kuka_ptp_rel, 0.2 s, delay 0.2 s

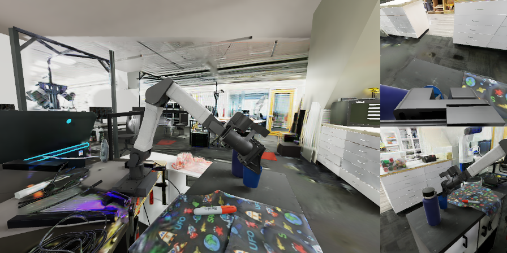R joints -9 109 70 2 -10 2, 501 -43 96, 81 6 -59, -2 -99 -12, 5. Camera 271 -539 319, -6 99 -11, 100 7 1

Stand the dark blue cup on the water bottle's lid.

PTP_REL {A1 0.35, A2 -0.95, A3 7.95, A4 -9.14, A5 0.26, A6 -0.04}
GRIP(1.7)
